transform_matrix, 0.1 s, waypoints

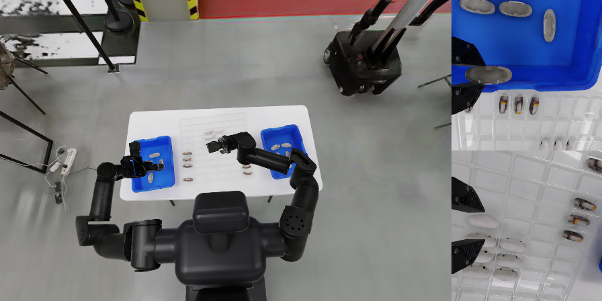R 503 -15 132, 27 29 -92, 91 25 34, 37. L 394 320 134, 26 -33 -91, 10 -93 36, 22. Camera 6 -22 1328, 37 -2 -93, -5 -100 0
right matrix: -0.326 0.907 0.267 0.503 0.925 0.247 0.289 -0.015 0.197 0.341 -0.919 0.132; gripper: 0.037
left matrix: 0.962 0.101 0.255 0.394 0.185 -0.926 -0.330 0.320 0.203 0.365 -0.909 0.134; gripper: 0.022

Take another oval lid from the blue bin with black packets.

right matrix: -0.427 0.844 0.326 0.486 0.871 0.287 0.398 -0.010 0.242 0.454 -0.857 0.146
left matrix: 0.965 0.083 0.250 0.386 0.190 -0.878 -0.439 0.305 0.183 0.471 -0.863 0.151; gripper: 0.011
